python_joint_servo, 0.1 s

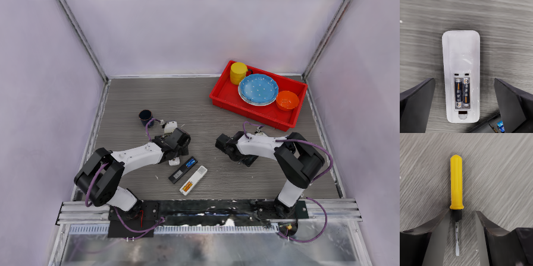R joints 45 99 53 -55 45 101, 236 -198 28, 41 -58 -70, -79 -61 5, 35. L joints -41 85 42 -19 -28 -42, 267 154 31, 61 10 -78, 14 -99 -1, 80. Camera -166 16 953, 49 1 -87, -1 -100 -2
right.servo_j([0.786, 1.724, 0.932, -0.967, 0.777, 1.771])
right.gripper.move(0.035)
left.servo_j([-0.712, 1.492, 0.729, -0.330, -0.495, -0.724])
left.gripper.move(0.080)

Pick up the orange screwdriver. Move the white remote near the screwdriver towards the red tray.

right.servo_j([0.797, 1.739, 0.914, -0.899, 0.777, 1.775])
left.servo_j([-0.707, 1.521, 0.714, -0.283, -0.507, -0.734])
left.gripper.move(0.079)
